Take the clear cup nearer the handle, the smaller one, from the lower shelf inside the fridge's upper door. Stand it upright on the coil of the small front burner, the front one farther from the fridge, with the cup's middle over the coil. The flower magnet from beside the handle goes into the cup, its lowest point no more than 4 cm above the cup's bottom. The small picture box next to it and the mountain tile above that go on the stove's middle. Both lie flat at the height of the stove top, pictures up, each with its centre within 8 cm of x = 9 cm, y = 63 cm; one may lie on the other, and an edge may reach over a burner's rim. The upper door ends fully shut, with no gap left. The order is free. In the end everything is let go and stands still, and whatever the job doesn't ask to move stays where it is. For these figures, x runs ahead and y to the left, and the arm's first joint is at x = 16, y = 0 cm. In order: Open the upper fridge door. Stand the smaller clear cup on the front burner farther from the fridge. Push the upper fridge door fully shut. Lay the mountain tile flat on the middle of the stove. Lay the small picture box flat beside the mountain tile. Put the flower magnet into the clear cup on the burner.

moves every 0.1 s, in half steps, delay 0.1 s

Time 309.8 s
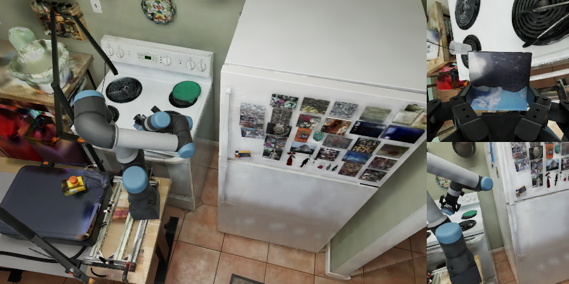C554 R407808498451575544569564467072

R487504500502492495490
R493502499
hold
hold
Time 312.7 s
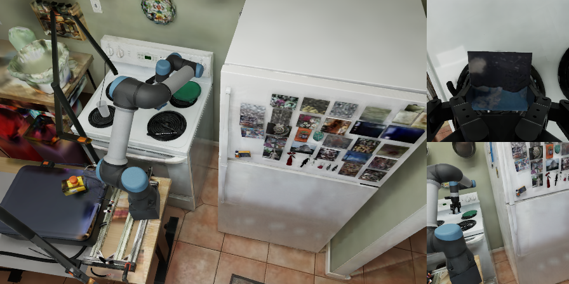C554 R418836563481598496555514582072

R354632653512426474490
R350628635513432476490
R359614611511440480490
R380596584510452482490
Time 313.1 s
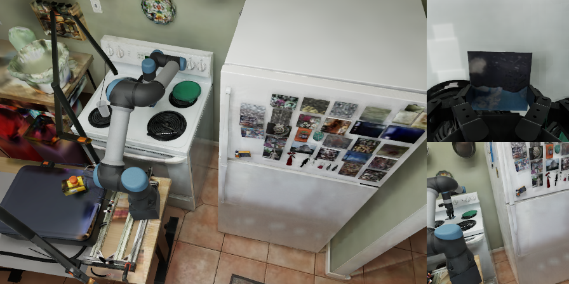C554 R402851582493600497528505596072

R410572559508466488490
R442548536505478491490
R465528520502488495490
R483516512501494497490
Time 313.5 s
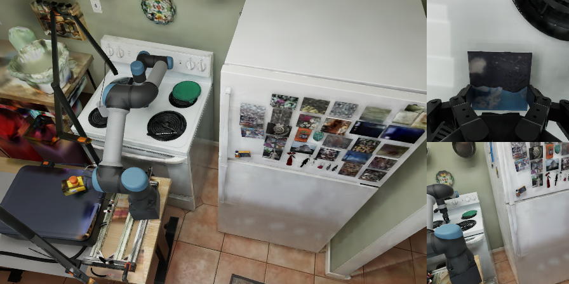C554 R390860590499600500512500599072

R492508506
R497506503
R499504503
hold
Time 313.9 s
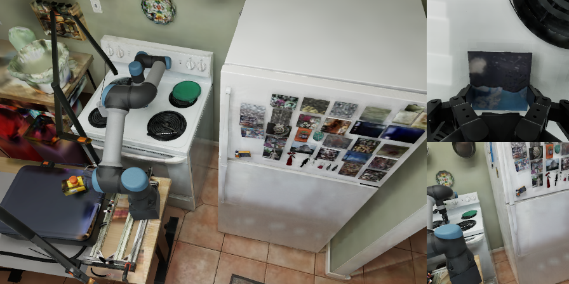C554 R389861591500600500511500599072

hold
hold
hold
hold
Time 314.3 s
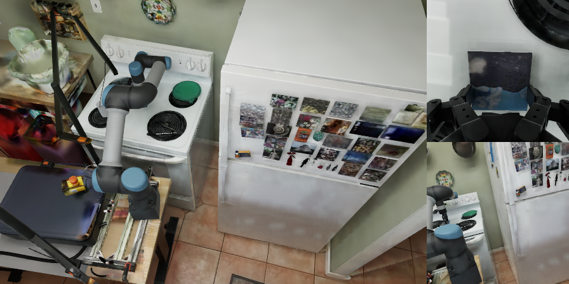C554 R389861591500600500511500599072

hold
R502510499
R502522499
R502522499
R502528499
R502530499
R502528499
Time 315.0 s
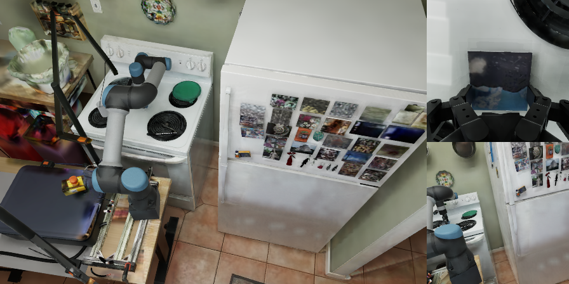C554 R389864591500600500511500599072

R501526497
R501522497
R501518497
R502512499
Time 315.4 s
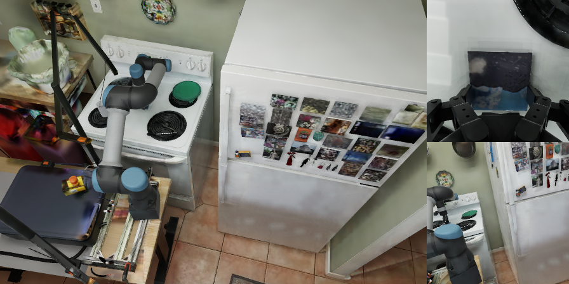C554 R389866591500600500511500599072

R500510500
R500506500500500500514
R500506500500500500513
R500504500500500500513
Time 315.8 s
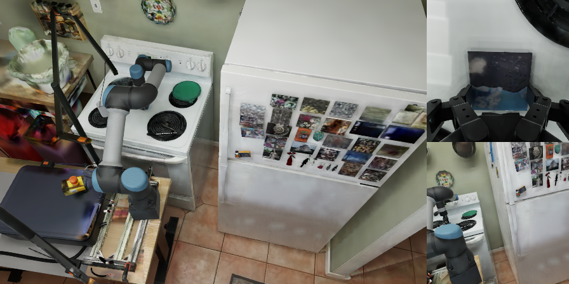C554 R389867591500600500511500599072

R500502500500500500513
R502502499500500500510
hold
hold
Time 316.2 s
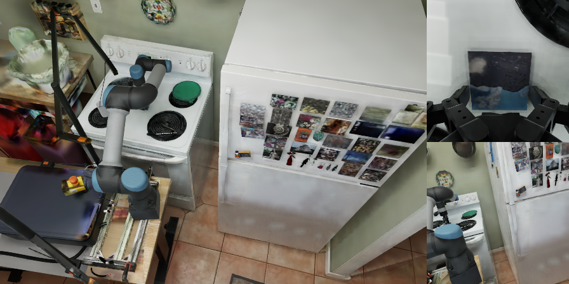C554 R389868591500600500510500599085

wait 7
R498494501
R498492501
R498482501
R498474501
R499462503
R499454503
R499450503500500500463
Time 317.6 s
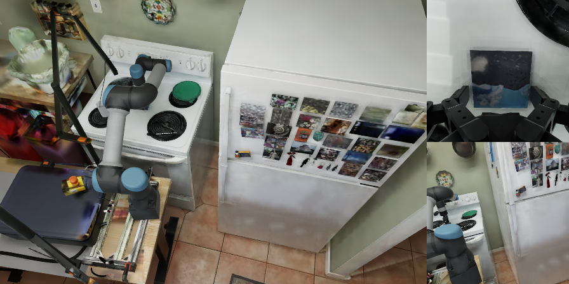C554 R389866591500600499510501599085

R499448503500500500463
R499458503502500499463
R499468503
R499478503503500501474
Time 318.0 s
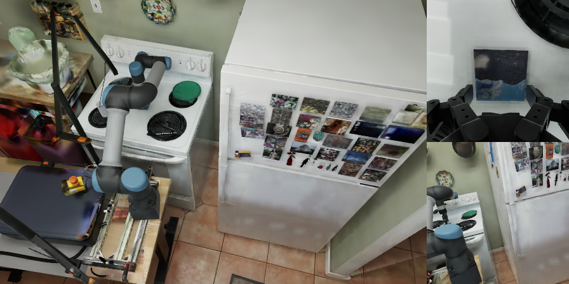C554 R389861591500600499510501599068

R499486503503500501487
R499490503
R498492501
hold
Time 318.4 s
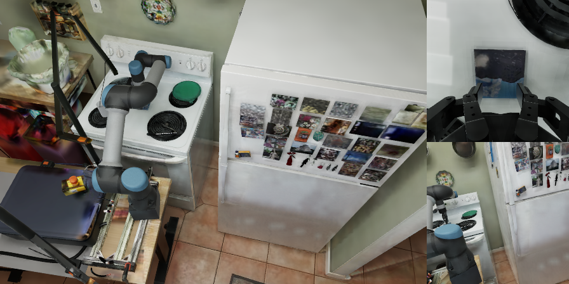C554 R389859591500600500511500599048

hold
hold
hold
hold
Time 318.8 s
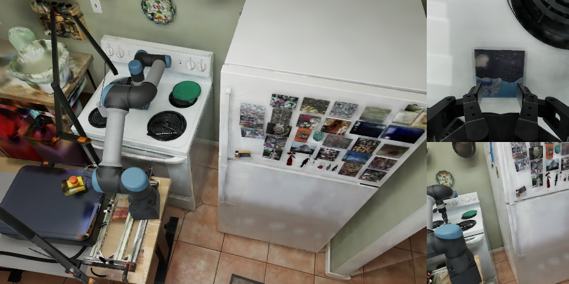C554 R389859591500600500511500599048

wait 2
R506500499
R523488494499504503500
R550472484500508504500
R581452470500512509500
R612430451501518513500
R638412428504524518500
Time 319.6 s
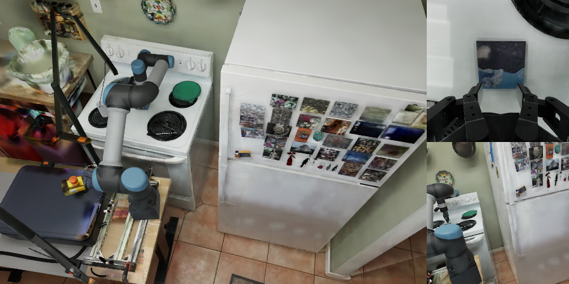C554 R394856589498600500513500599048

R658398403507530521500
R669386379510534522500
R670382352513538525500
R629408377511530519500
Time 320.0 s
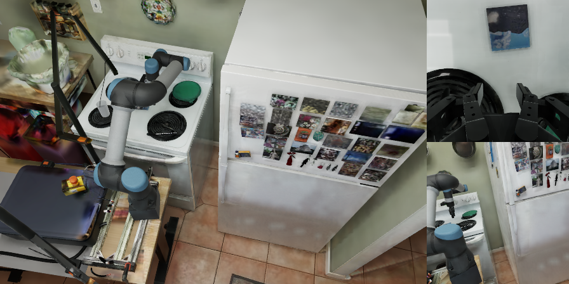C554 R412844579490599503525500597048

R618410358513532518500
R607412339515534519500
R598410314519538522500
R583412292522542523500
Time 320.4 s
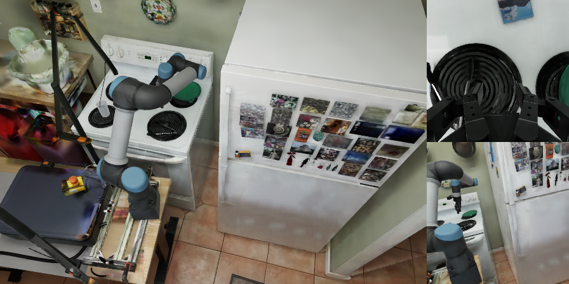C554 R428833562483598510538497592048

R558422282525544521500
R529436284527546521500
R501452295530546517500
R476470313531544514500
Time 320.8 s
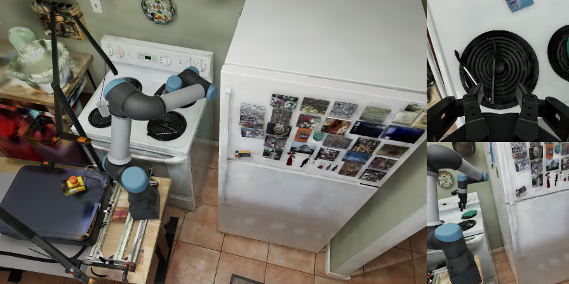C554 R436823536476594523555493584048

R457486335529542511500
R445500360528540509500
R437510386527538505500
R438518412524534504500
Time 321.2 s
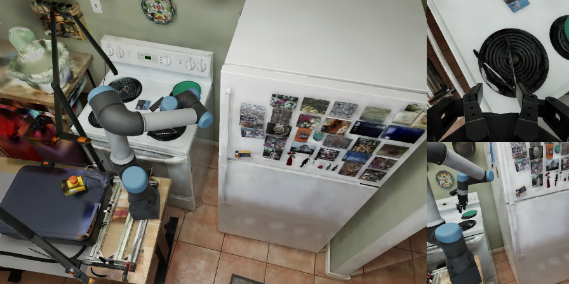C554 R432820515477589539569487571048

R441522434521528502500
R452522452516522501500
R463518468512516501500
R476512482507510501500
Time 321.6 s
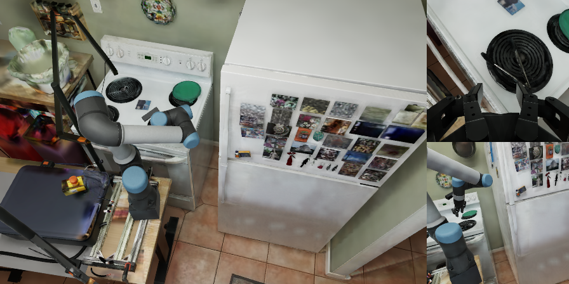C554 R425822506482585549577482560048

R487506491504506500500
R494502496
hold
hold
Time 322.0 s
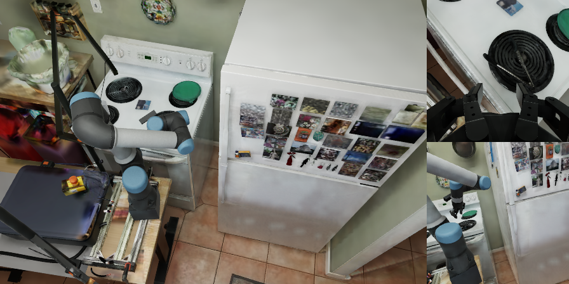C554 R423823504483584552579480557048

hold
R504500498499502503500
R511498495498508510500
R524494489498518519500
R540490482497528532500
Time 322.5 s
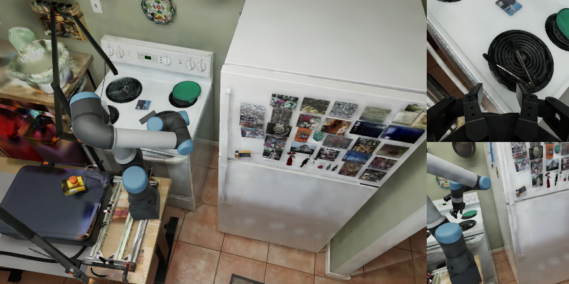C554 R424823504483584552580481556048

R557482476497542546500
R575472468498552558500
R594460461503564569500
R613448453507574578500
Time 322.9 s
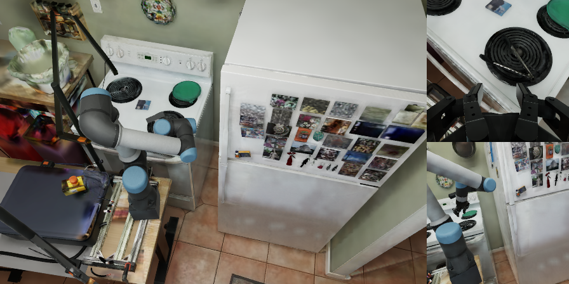C554 R430821501478581554590496543048

R634434443515582586500
R653422430522588591500
R671412413532594593500
R685406391540598592500
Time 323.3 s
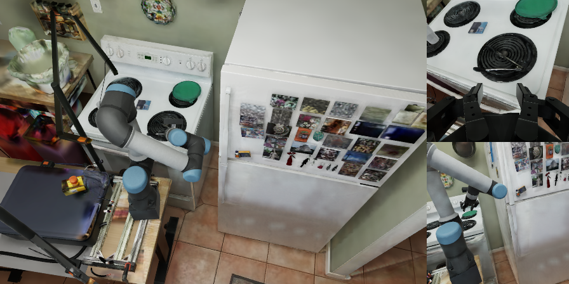C554 R445814495472569566596526513048

R694402367547600588500
R651424389537576567500
R652426371542576562500
R647428351546574558500
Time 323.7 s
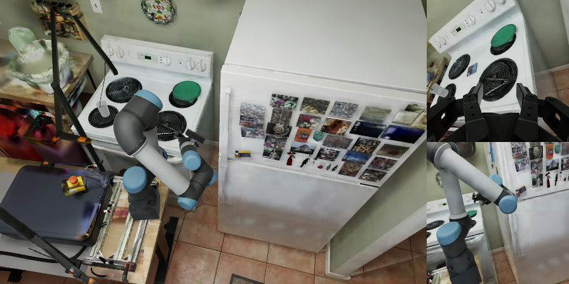C554 R466803482481548586580558485048

R649428326550578556500
R643430309554578555500
R627438303553574548500
R606450313550566541500
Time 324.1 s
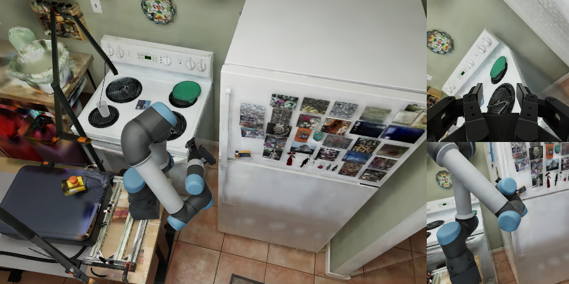C554 R483795463502528596557578476048

R582462337541554532500
R555474376532540523500
R535484418520524515500
R520490451513514509500
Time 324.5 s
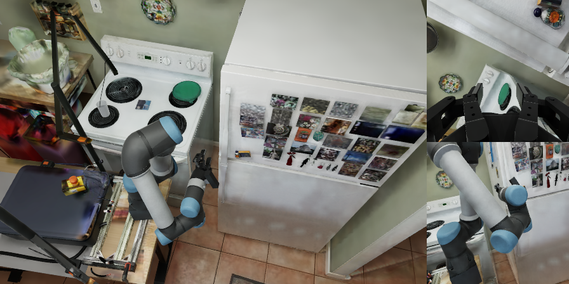C554 R494789444522513597540589479048

R511496475507506506500
R505498487
R503500492
R502500495
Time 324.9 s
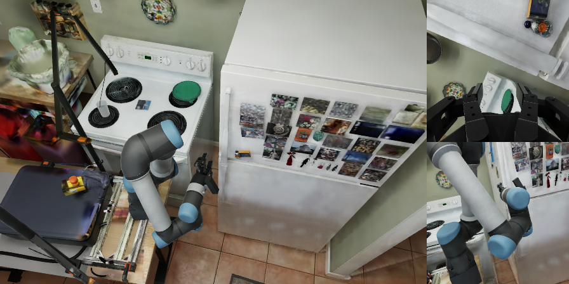C554 R496789440526510596537591481048

hold
hold
hold
hold
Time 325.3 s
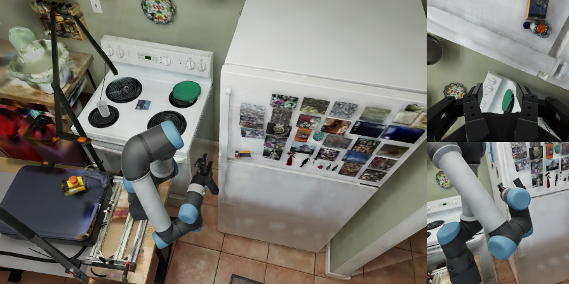C554 R496789439526509596536591481048

hold
R521498497502500499500
R577498486507498501500
R656504486515496504500
R727518497519494507500
R699518503516494506500
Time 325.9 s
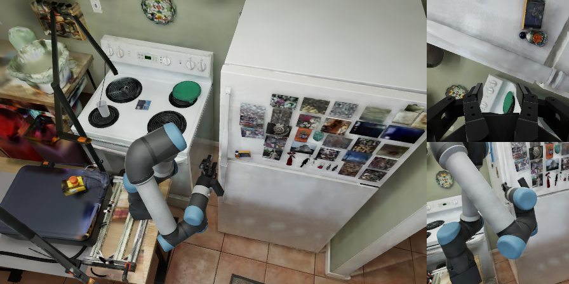C554 R504788437525507597536592484048

R713532528515494509500
R678534537512496508500
R630528535508498507500
R584520525504498505500
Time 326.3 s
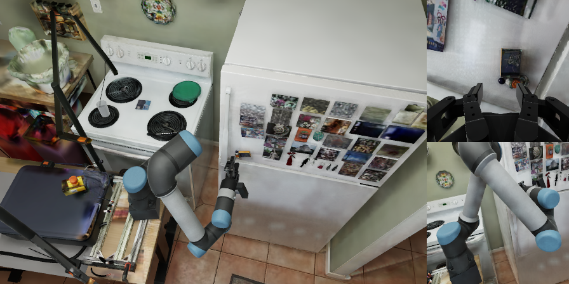C554 R529791439523501597533594491048

R545512517
R522506510
R510502507
R504502505
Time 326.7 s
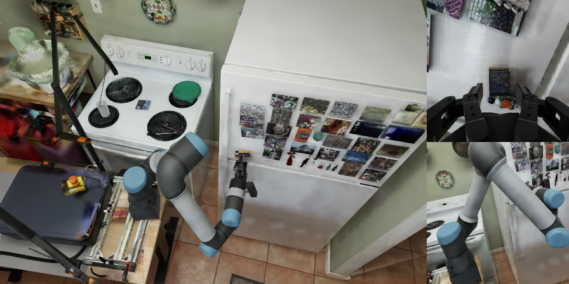C554 R537793441522500597532595493048

hold
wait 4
R500498509
R504496518
R506496528
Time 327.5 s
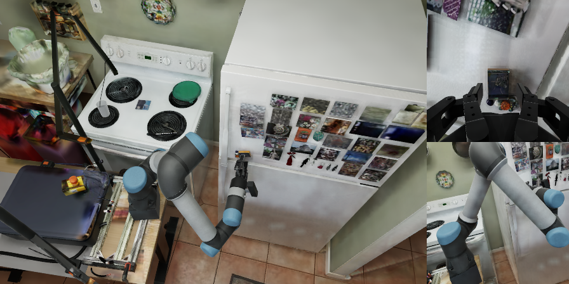C554 R537793442522500598532595493048

R507496534
R504496529
R504498527
R504498527
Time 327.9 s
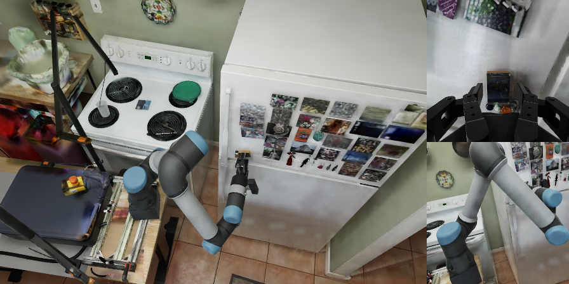C554 R538793445522500598531595493048

R501498522
R501498517
R500496513
R499496507
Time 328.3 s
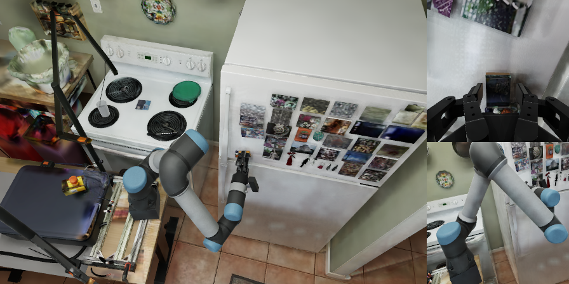C554 R539794447522500598531595493048

R498496505500500500472
R499496503500500500472
R499496503500500500472
hold
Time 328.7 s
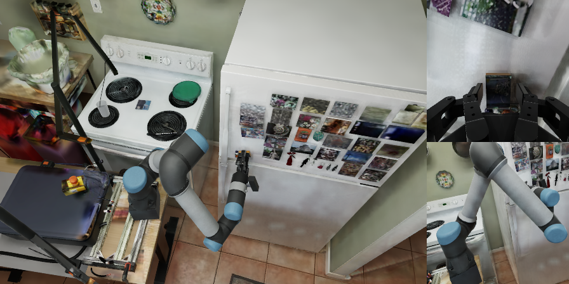C554 R539793448522500598531595493043

R498498501500500500483
R496500495500500500489
R496500495500500500489
R496500495499500498489
R497500495
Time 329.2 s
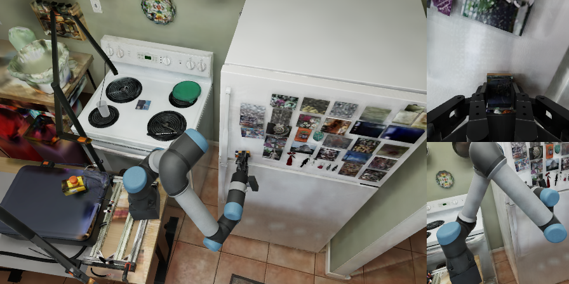C554 R538793448522500598531595493031

R497500495
R500500496
R500500496
R500500496
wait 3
R499500498
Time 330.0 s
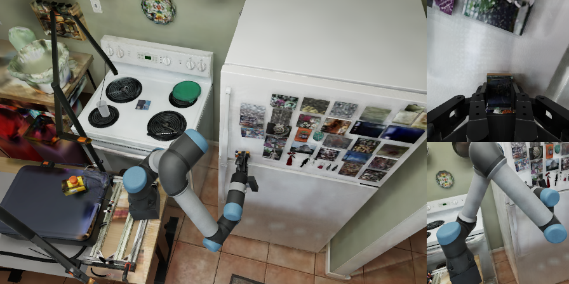C554 R538793447522500597532594492031

R500500496
R498500490
R498500486
R497500484
R498500486
R498500486
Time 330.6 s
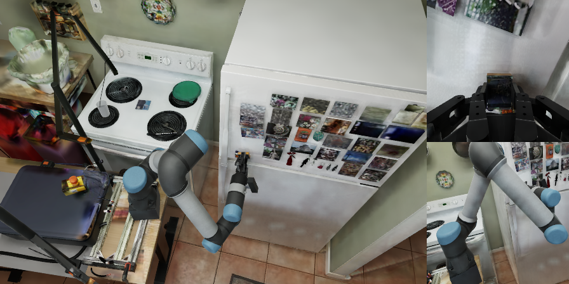C554 R538793446522500597532594492031

R498498486
R498498486
R499498487
R499498487
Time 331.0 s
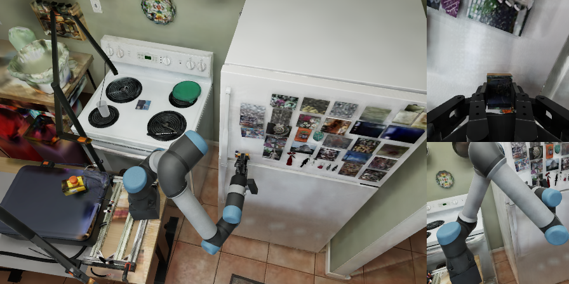C554 R537793444522500597532594492031

R498498490
R498498492
R497490488
R498482486
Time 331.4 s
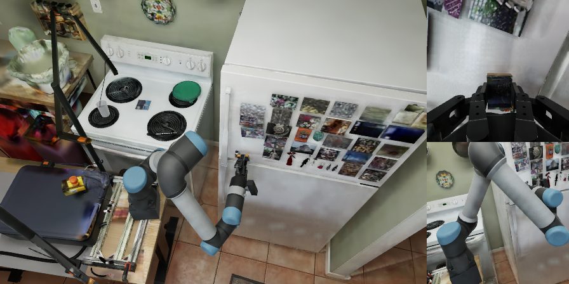C554 R537793442522500597532594492031

R499482487
R498484490
R499490494
R501494497
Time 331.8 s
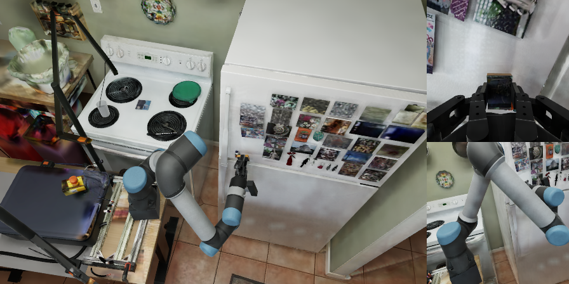C554 R537791441522500597532594492031

hold
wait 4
R478498486503502505490
R424490454502504514490
R354486422504508529490
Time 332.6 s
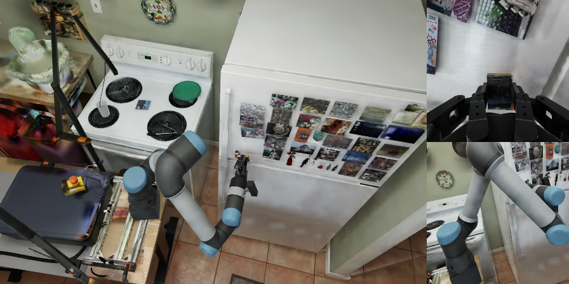C554 R536790440522500597532595493031

R292484406506512541490
R267486415506514546490
R293492441504512542490
R351496467503510531490
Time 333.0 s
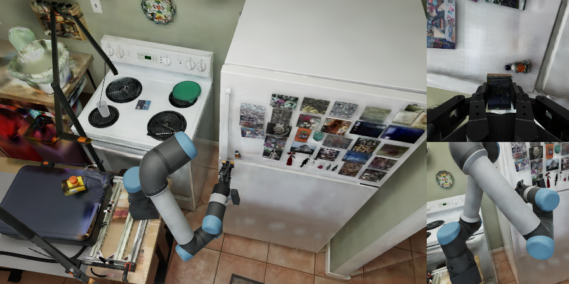C554 R515788429526502596518598493031

R408500487502506519490
R452502496501504511490
R476502500
R489502501
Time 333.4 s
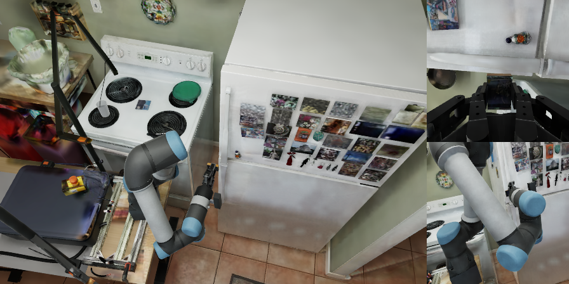C554 R501788426529504596508600494031

R494502501
hold
hold
hold
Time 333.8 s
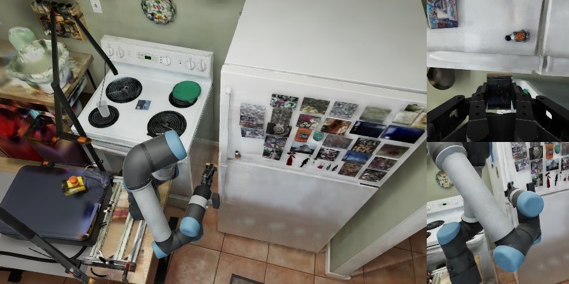C554 R500788426529504596507600494031

hold
R499500512500496500490
R492504539494488501490
R476508582485478500490
R455514633473464499490
R428524678462450498490
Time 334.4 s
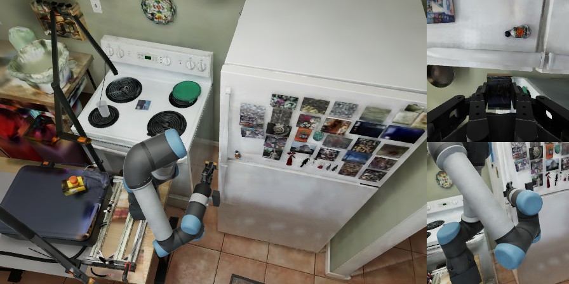C554 R499788431525507596507599492031

R398534714451438494490
R363548734442430489490
R386542682452444491490
R361552681448440487490
